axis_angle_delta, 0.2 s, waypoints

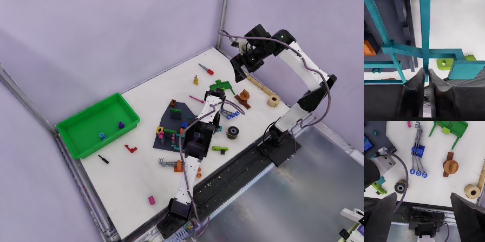R 275 -265 305, 50 7 -86, 11 -99 -1, 87. L 216 -40 66, -1 2 -100, -74 -68 0, 8. Camera -167 411 1055, 45 -33 -83, -60 -80 0

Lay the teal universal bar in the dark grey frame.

right position: 0.0 0.0 0.0
left position: 1.5 1.2 0.0; rotation: -0.51 -0.46 -0.73 0.5; gripper: 0.0
